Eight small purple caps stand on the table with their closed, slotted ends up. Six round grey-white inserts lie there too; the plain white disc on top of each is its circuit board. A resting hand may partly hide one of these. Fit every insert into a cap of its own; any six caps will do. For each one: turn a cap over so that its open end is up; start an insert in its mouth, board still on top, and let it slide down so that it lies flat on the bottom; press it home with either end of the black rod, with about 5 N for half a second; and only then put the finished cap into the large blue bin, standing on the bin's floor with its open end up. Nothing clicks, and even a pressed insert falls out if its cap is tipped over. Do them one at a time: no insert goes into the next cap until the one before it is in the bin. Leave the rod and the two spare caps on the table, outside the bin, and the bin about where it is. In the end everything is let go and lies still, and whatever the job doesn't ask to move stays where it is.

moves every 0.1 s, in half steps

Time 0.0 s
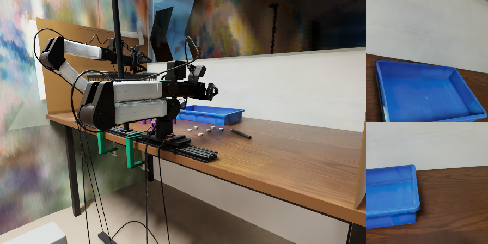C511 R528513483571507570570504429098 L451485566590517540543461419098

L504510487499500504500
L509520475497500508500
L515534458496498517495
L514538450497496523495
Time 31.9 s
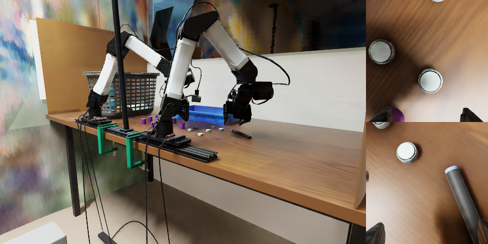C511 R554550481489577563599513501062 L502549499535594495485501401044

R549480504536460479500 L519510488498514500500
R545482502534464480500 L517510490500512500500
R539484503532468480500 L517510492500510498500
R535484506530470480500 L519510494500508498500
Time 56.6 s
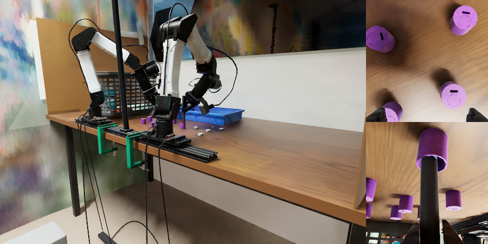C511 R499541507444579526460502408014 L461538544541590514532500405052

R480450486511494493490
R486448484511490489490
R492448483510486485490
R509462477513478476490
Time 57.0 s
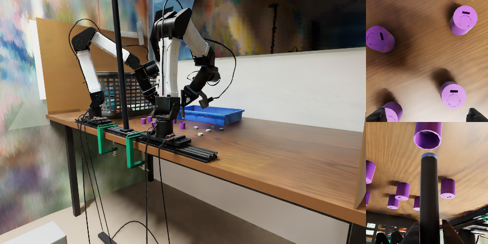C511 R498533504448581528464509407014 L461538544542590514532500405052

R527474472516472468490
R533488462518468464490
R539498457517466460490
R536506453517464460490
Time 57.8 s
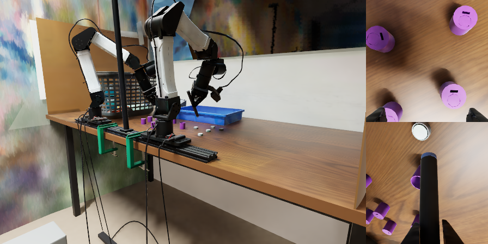C511 R512533494472591532499533406014 L461538544542590514532500405052

R530522448513460458490
R530522450513458458490
R528522450513458458490
R528522452513458458490
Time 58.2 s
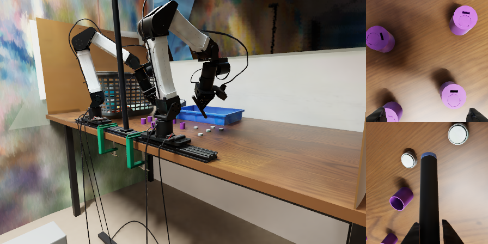C511 R520536487487592537522539411014 L461538544542590514532500405052

R524522453513458458490
R525524455511456458490
R523526455511456460490
R521528459513456460490
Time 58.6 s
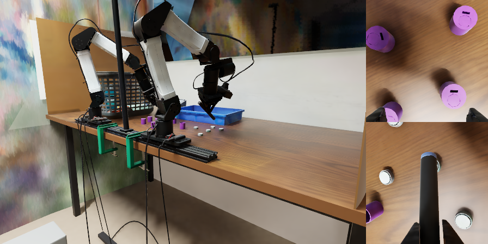C511 R528539480502591542545537419014 L461538544542590514532500405052

R517530462513454460490
R512530468515454462490
R511530472517452462490
R507532475517452462490
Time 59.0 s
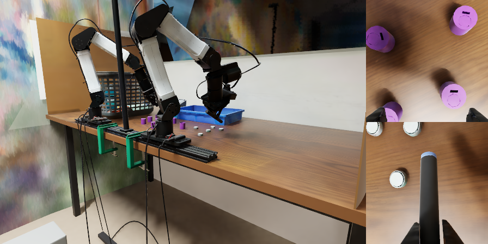C511 R535543474514586549565530430014 L461538544542590514532500405052

R503534479519452461490
R498540486520452463490
R495546489518452468490
R487546496518452468490
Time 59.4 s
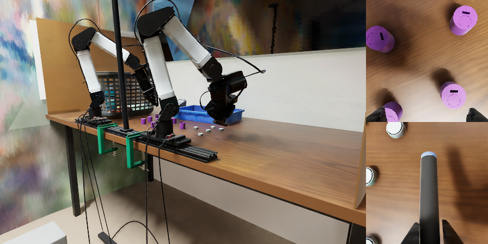C511 R541549469522579558581518445014 L461538544542590514532500405052

R484544502520454467490
R477536509522456467490
R471532512522458467490
R470524516521462471490
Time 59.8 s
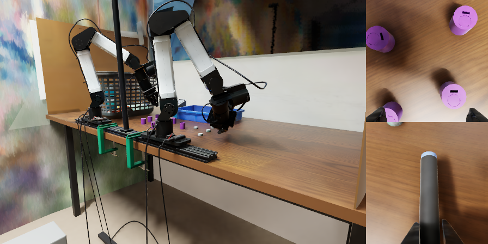C511 R543555468525571566591507459014 L461538544542590514532500405052

R468520518519466475490
R470516518514476486490
R470514516511484495490
R471514514510490499490
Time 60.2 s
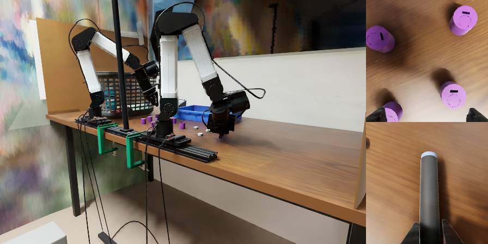C511 R542558469524566571595498470014 L461538544542590514532500405052

R473516511510492501490
R471516512509494505490
R471516512509496505490
R473510511509496505490
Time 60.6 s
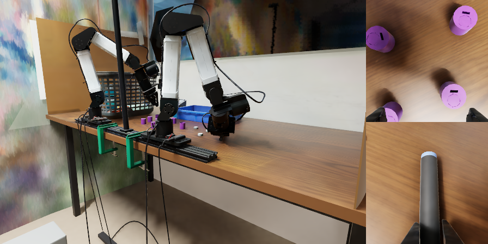C511 R543560469524565572596496472014 L461538544542590514532500405052

R471508510507496507490
R471508508507496507490
R471508508505496507490
R471506508505498507490
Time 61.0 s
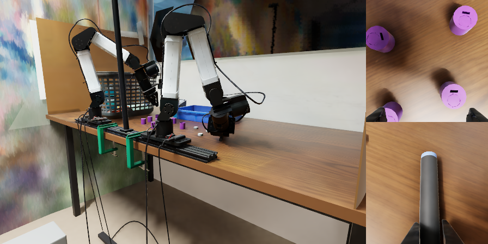C511 R542560469524564573596496472014 L461538544542590514532500405052

R473506507505498507490
R474506505503498506490
R482504504
R488504501
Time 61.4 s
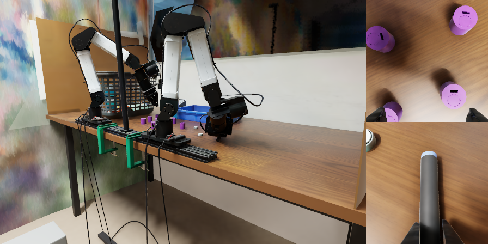C511 R540560470522562575596499472014 L461538544542590514532500405052

R496502499
hold
hold
R500502498498500500526
R502502498498500500526
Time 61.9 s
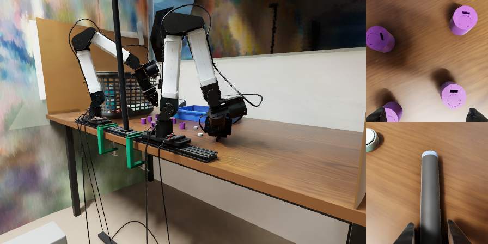C511 R539560470522562575596500473029 L461538544542590514532500405052

R504500498498500498517
R504500498
R518472500499502494500
R532444500499502488500
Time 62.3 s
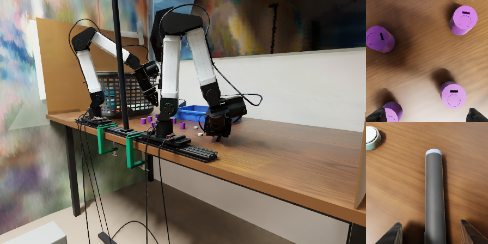C511 R538560470521564574596500473038 L461538544542590514532500405052

R535410508500500486500
R536386516504500485500
R510398535505502489500
R486418548505506493500
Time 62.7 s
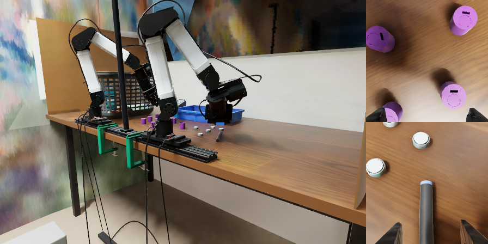C511 R540546472526564573596492473038 L461538544542590514532500405052

R483450538506506501500
R463476539505514511505
R447490545504516518505
R458490535506514513500
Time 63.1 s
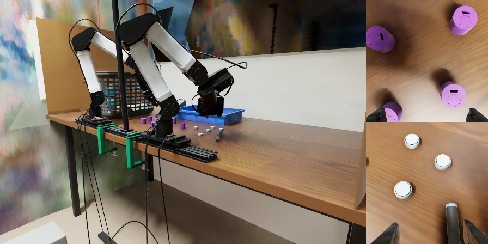C511 R533541479527564572595493471042 L461538544542590514532500405052

R466490534506522513505
R455496542504526514505
R462496533503522512500
R468498530504530514505
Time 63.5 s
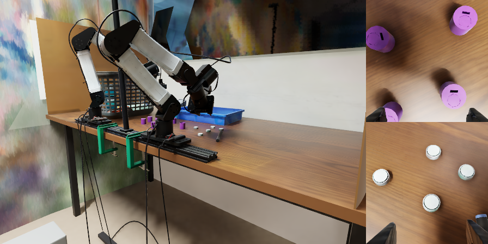C511 R525541485530564570594495465047 L461538544542590514532500405052

R460502537502534516505
R469504528502530514500
R477500527501538512506
R468504532500542512506
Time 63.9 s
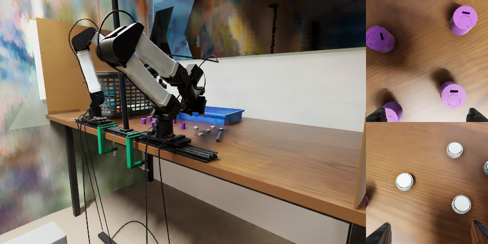C511 R515542491531568567591498459054 L461538544542590514532500405052

R475500527503536510500
R483496526505544509507
R478494535503548508507
R465492545503548508500
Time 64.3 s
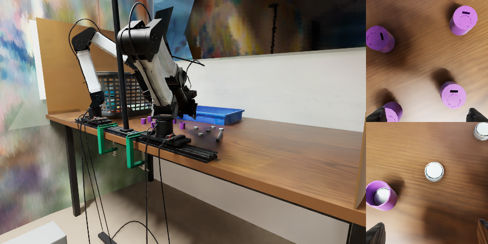C511 R507546494534572560587500451061 L461538544542590514532500405052

R474474554509554505500
R483466555514556502500
R484470550517554504500
R487476542517552504500
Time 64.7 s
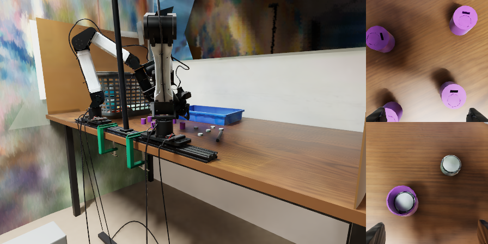C511 R501548499545576546574497433061 L461538544542590514532500405052

R487478542517548506500
R489480540517542506500
R489484538517538506500
R488486534515532506500
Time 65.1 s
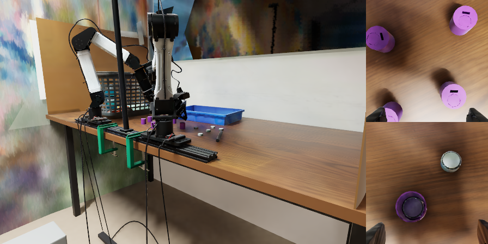C511 R499549502552577537561498420061 L461538544542590514532500405052

R488488532515528506500
R490490530513524504500
R489494528513520504500
R491496527512514502500
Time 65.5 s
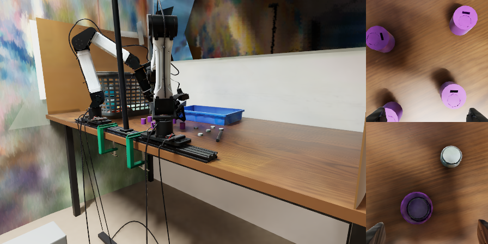C511 R498550503555577532552499414061 L461538544542590514532500405052

R491498525512510502500
R493494523510506501500
R493490525510504501500
R493486525510502501500
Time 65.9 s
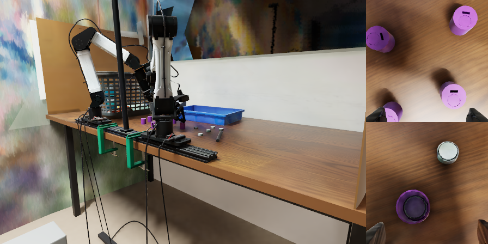C511 R498552502555577531549499413061 L461538544542590514532500405052

R493486525510500501500
R493486525510500501500
R493486525510500501500
R493488521508500499500
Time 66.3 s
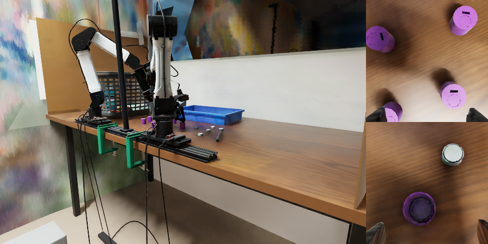C511 R498551504555577533550502413061 L461538544542590514532500405052

R494490517
R499496506
hold
hold
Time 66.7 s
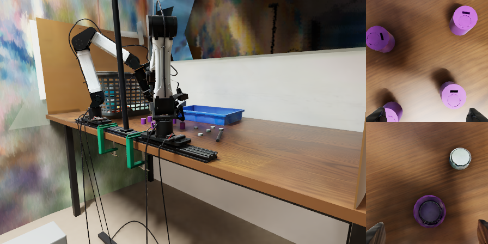C511 R497550505555576534549503413061 L461538544542590514532500405052

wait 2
R507508505
R515516510498500500500
R519526504492500499500
R520530498488500500500
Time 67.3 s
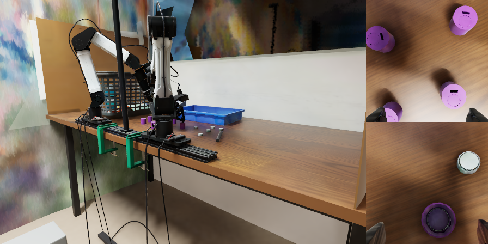C511 R498551508556575535549505413061 L461538544542590514532500405052

R514528496488498500500
R510524497488498500500
R507522495488498500500
R506520497488498501500
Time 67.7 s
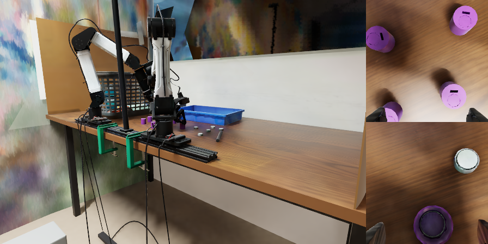C511 R499555507557576531549499413061 L461538544542590514532500405052

R506518499492498501500
R504518500492498501500
R504514498494498503500
R504510498
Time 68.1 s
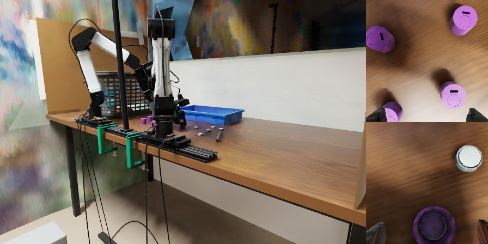C511 R499557508557576530549498413061 L461538544542590514532500405052

R504506498
R505508495
R503508496
R503510494494500503500
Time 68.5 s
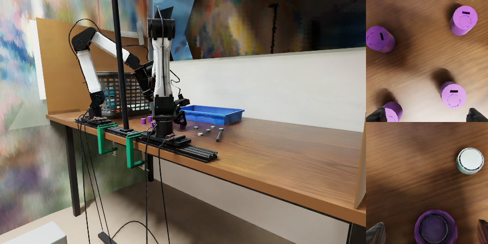C511 R500557508557576530549498413061 L461538544542590514532500405052

R501510494
R501508494
R501504496498500500495
R501504496498500500495
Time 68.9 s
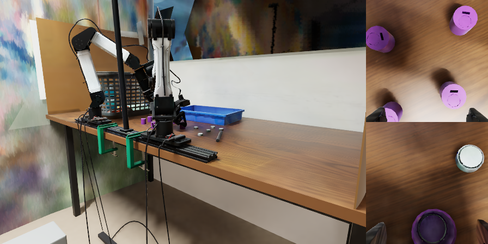C511 R500558508556577529549497413060 L461538544542590514532500405052

R500502496498500500490
R500502498498500500490
R500502498500500500490
R502502498500500500490
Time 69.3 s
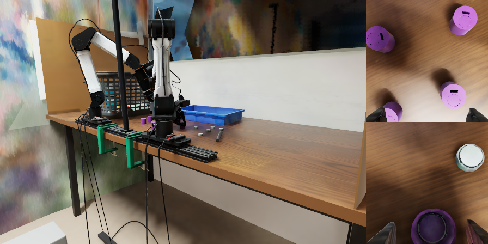C511 R500558507556578529550497413044 L461538544542590514532500405052

R502500498500500500490
R502500498500500500490
R500500498500500500490
R500500498500500500490
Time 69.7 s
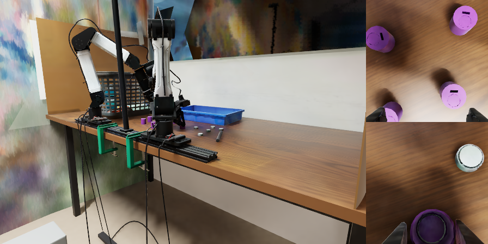C511 R500558507556578529550497413029 L461538544542590514532500405052

R500500498500500500490
R500500498500500500490
R500500498500500500490
R500500498500500500495
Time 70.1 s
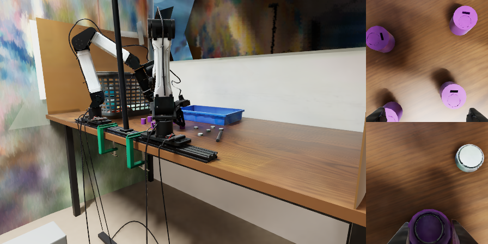C511 R500558507556578529550497413026 L461538544542590514532500405052

R497472508504500500495
R497444521510500501495
R496436529514500502505
R495416541518500502500
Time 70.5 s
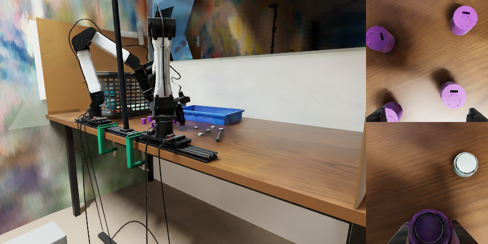C511 R500553508556577530550498413026 L461538544542590514532500405052

R500408528512500500500
R501412526510498501500
R509408537512498500500
R517410540506496501500
